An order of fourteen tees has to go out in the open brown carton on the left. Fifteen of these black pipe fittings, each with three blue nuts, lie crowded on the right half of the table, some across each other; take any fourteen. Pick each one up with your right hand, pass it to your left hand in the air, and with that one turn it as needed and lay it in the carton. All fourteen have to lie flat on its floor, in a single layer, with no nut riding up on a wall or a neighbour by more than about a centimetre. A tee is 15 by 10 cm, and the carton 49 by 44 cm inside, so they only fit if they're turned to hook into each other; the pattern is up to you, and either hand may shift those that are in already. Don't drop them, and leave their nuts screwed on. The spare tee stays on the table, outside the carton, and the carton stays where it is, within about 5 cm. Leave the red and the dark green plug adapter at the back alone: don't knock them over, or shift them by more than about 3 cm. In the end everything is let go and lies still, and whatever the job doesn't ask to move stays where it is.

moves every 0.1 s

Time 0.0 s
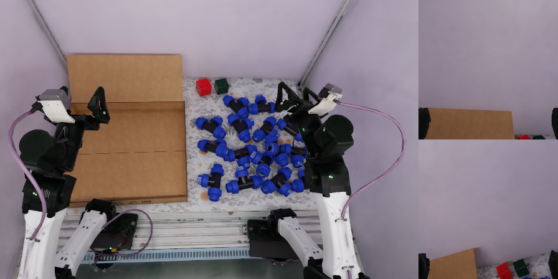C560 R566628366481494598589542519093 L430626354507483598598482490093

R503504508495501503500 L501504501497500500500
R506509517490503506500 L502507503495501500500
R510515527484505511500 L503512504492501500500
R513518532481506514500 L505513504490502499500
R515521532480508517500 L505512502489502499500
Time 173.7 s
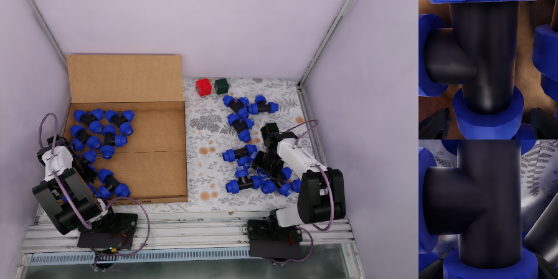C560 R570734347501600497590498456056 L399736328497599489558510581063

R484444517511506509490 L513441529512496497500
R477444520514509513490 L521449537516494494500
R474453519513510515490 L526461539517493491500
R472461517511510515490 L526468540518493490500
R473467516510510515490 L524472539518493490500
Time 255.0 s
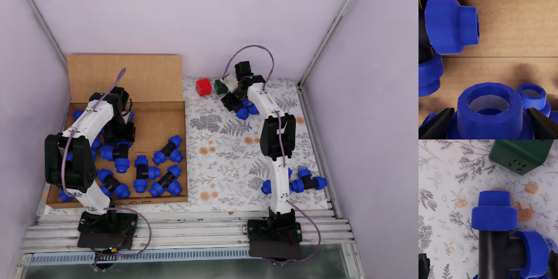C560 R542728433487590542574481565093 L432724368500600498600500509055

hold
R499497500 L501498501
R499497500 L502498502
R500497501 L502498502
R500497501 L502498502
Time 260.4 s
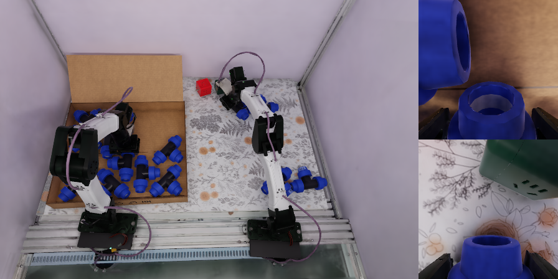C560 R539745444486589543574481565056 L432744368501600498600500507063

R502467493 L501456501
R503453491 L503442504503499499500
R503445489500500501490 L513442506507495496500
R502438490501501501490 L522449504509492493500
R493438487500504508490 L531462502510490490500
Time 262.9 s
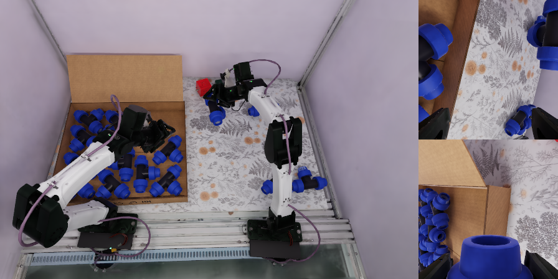C560 R513711417429566525570570516056 L477702367559566547561426529063

R470438471500496527490 L531470492504502478500
R471438468499495527490 L530470491503503478500
R473440464498494528490 L530470488503504477500
R476447452493492529490 L533469481502505475500
R476448445491491529490 L535466477502507474500
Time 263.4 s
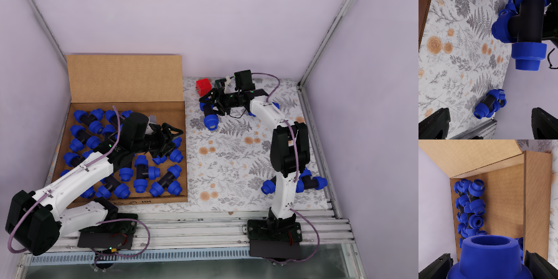C560 R507704405415549517550587499056 L487696360574549545540413528063

R479448458497491525490 L527468485502505479500
R481450456497490523490 L525468486502505479500
R484453456498489522490 L523471485501506480500
R487459454497489520490 L522474483501506481500
R488461455498488518490 L521474484501507483500
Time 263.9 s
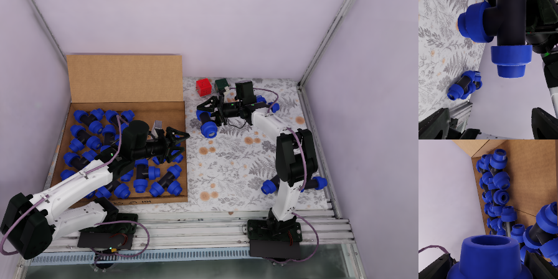C560 R504701393407536509535593487056 L493692355584536541525408530063

R488461461500489516490 L519475488502506485500
R489463465502490515490 L517477490502505487500
R491466468502490513490 L515480491502504489500
R492468471503491512490 L513482492502504491500
R493468473504491511490 L512483493503504491500
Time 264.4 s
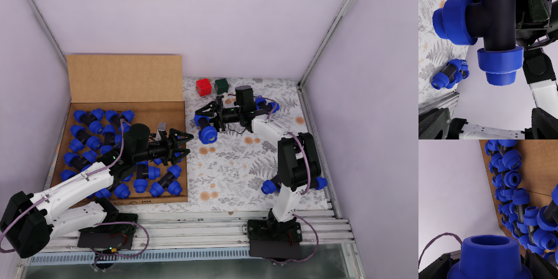C560 R502700385404528502527594481056 L497688352589528537516406531063

R494470474505492510490 L511485494503504492500
R493470474505491509490 L511486494503504493500
R493470474505492509490 L511486493503504493500
R494471475505492509490 L511487494503503493500
R495472478506492508490 L509489495503503494500
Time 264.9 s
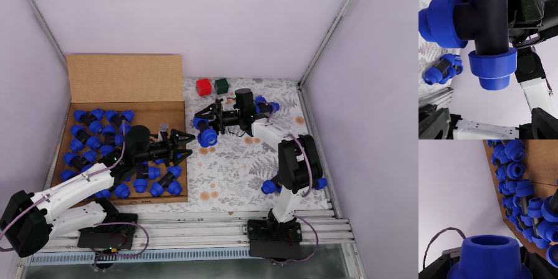C560 R501699381403525500524594477056 L499686350591523535512406531063

R496472481507493508490 L508490497503502495500
R496472483507493507490 L506490499503502496500
R496472484507494507490 L506490498503502497500
R496473484507493507490 L506491498503502497500
R496473484507493507490 L506492498503502497500
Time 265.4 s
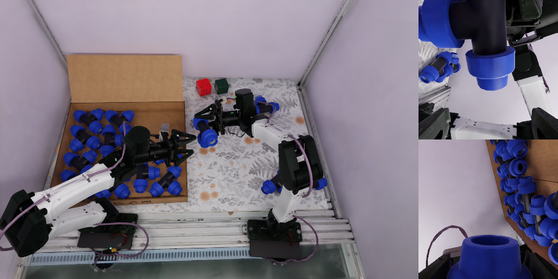C560 R501698380403523498523595478056 L500685350591521535510405530063

R497475485507494506490 L505493499502501498500
R498482489505496505490 L503496501
R499493495503498502490
R500502500 L500498501
R500507503 L500498501
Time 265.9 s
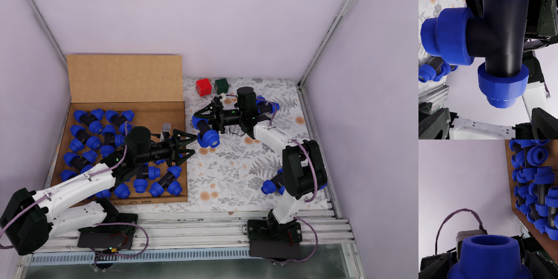C560 R500690376402517494518597486056 L501685349592519534509405529063

R500507503 L500497501
R500507503 L500497501
R500507503 L500497501
R500507503 L500498501
R500507503 L500497501
R500506503 L499498501
R500506503
R500504503
R500501502
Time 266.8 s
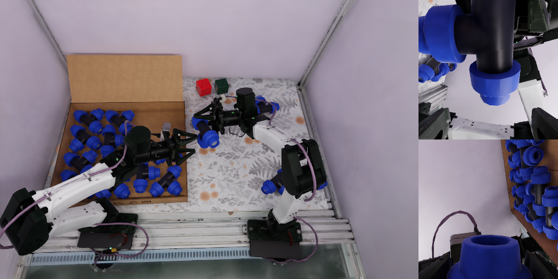C560 R500692376402518495519597484056 L501684350592519534509405528063

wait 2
R500498501
R500498500
R500498500
R500498500
hold
R500498500
hold
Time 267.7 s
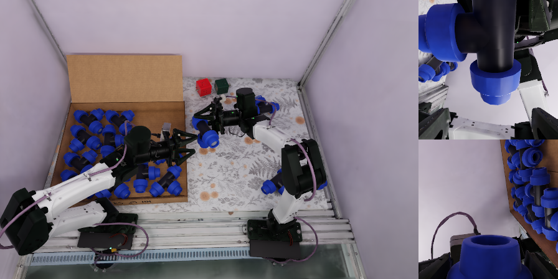C560 R500692377402519495519597484056 L501684349592519534509405529063

L499497502499503497530
L497495505498505495530
L506496507498505495521
L516498509499503496500
L526500507500503497500
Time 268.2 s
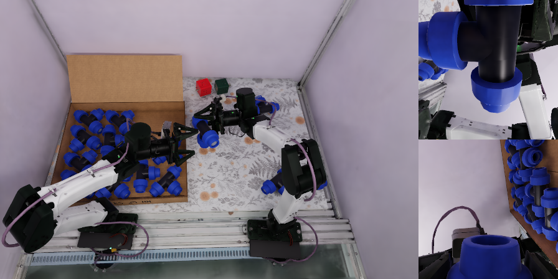C560 R500692377402519495519597484056 L502685352593519531509406532092

L529496507502502497500
L527493509503500496500
L523492510504499496500
L519493510503498496500
L512493508503498497500
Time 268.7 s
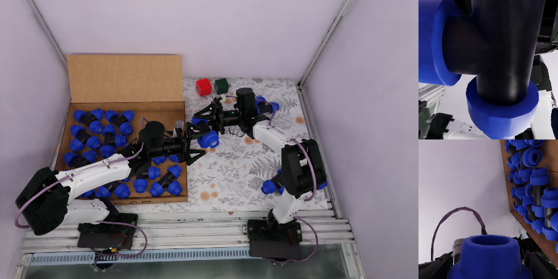C560 R500692377402519495519597484056 L511687353594519528509406532092

L511493507503498497500
L510493507503498497500
L512494507502498497500
L512496507502499498500
L511496506502499498500
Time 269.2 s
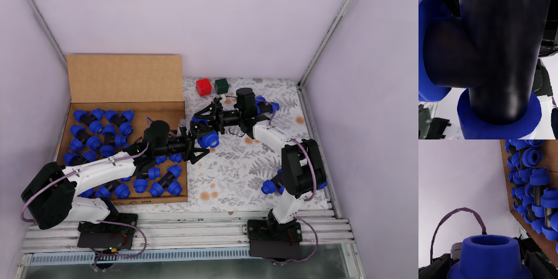C560 R500692377402519495519597484056 L514687355594518529508406532092

L510495506502499498500
L508495504502499498500
L506495504502499498500
L504496503502499498500
L503496503502499498500
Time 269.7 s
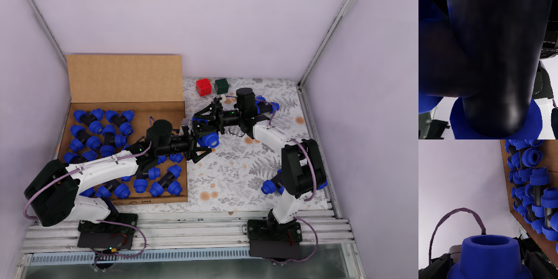C560 R500692377402519495519597484056 L516686356594518529508405531092

L503496503502499498500
L503497503
L503497502
L502497502
L501497501
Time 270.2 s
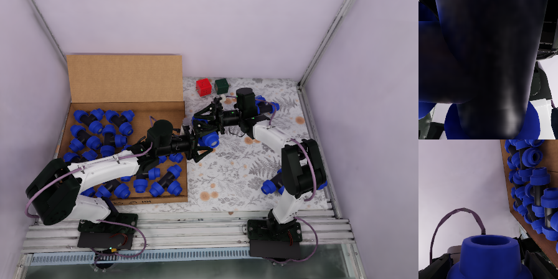C560 R500692377402519495519597484056 L517686356594516530507405530092

L500498501
hold
hold
hold
hold
L500501500499500500460
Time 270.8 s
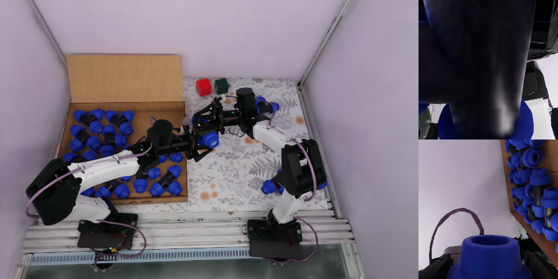C560 R500692377402519495519597484056 L517685356594515530506405529092

L500502500499500500460
L500501500499500500460
L500500500500500500485
L499500500500500500486
L499500500500500500486
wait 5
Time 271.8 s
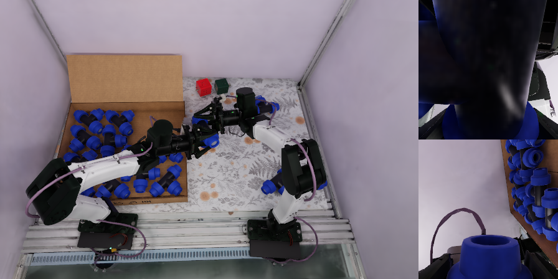C560 R500692377402518495519597484056 L517686356594516530506405530055

R500500500499500500539
R500500500500500500539
R500500500499500500531
hold
hold
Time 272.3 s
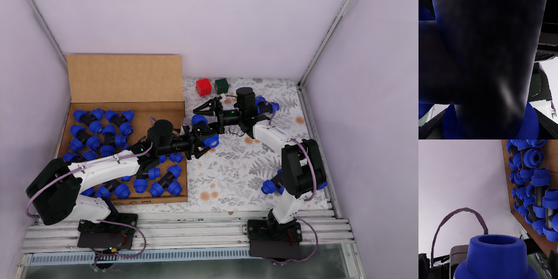C560 R500692377402518495519597485092 L517686356594516530507405531055

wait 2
R515499500 L492500499
R530496501 L483501498
R529496501 L484501497
R536498498505501497500 L475501500501499500490
R537503491509500494500 L472501501501499500490
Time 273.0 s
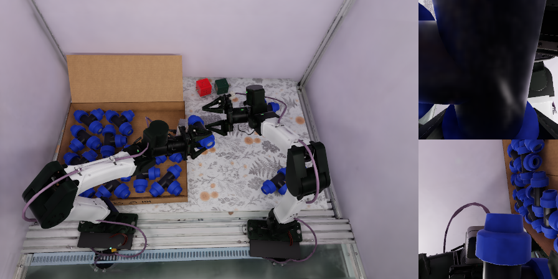C560 R509689378402519497519597486092 L512687356594517531507406532055

R532506487509499494500 L473503500
R527512483512498491500 L475508505497498504490
R521519480515498487500 L479511509494497506490
R515525476517496483500 L481515514491496508490
R513529475519495480500 L483514518489494509490
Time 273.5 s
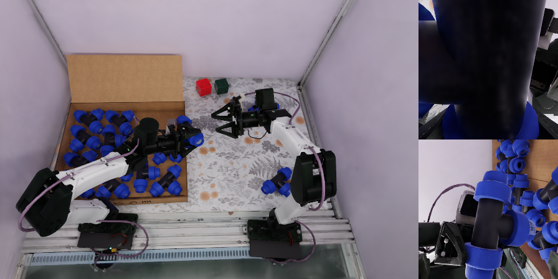C560 R517690373404529500529596505093 L503692360591524535509409540055

R513533475519493478500 L486509518489494508490
R512536474519492477500 L490506519489494508490
R511539473517489476500 L490510521488494508490
R512539471517488476500 L489516521486493509490
R513541470515486476500 L488517521486492510490
